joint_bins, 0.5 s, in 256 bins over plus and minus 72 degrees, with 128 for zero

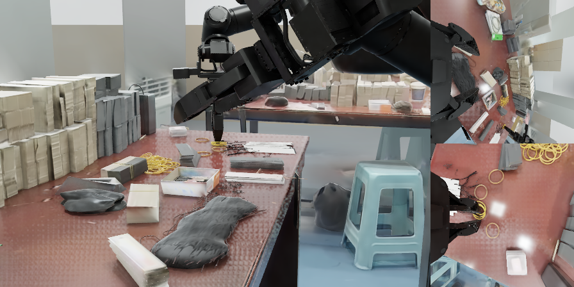R joints -63 -48 76 -80 -109 71 -36, 408 -284 13, 0 0 -100, 34 -94 0, 19. L joints 32 7 59 -140 1 44 -78, 270 429 208, 75 -36 -56, -41 -91 3, 92. Camera 46 1201 354, 23 -95 -23, -97 -24 0

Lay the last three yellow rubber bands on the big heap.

128 128 128 128 128 128 128 0 128 128 128 128 128 128 128 255
